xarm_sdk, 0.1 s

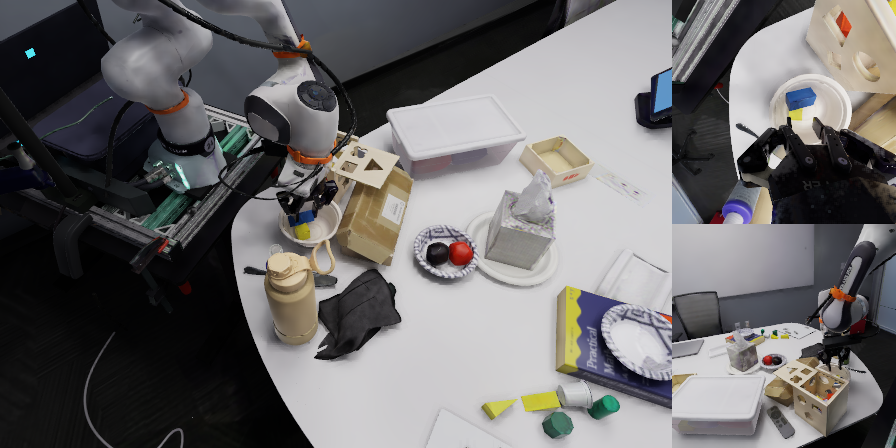R 338 -41 83, -13 0 -99, 69 72 -9, 42. Camera 662 -571 834, -26 56 -79, 91 42 0
arm.set_servo_cartesian([338.1, -41.2, 83.5, -175.0, -5.4, 136.1])
arm.set_gripper_position(413)

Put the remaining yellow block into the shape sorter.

arm.set_servo_cartesian([339.6, -48.8, 75.0, -173.7, -4.9, 135.5])
arm.set_gripper_position(417)
